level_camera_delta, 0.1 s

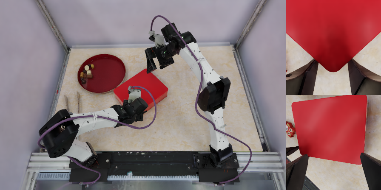R 35 754 577, -58 79 19, 73 40 56, 89. L -73 904 392, 9 77 63, 99 -1 -13, 51. Camera 959, -3 87 49, 100 3 0

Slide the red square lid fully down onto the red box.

R500500500500500500499 L496483465500499500538
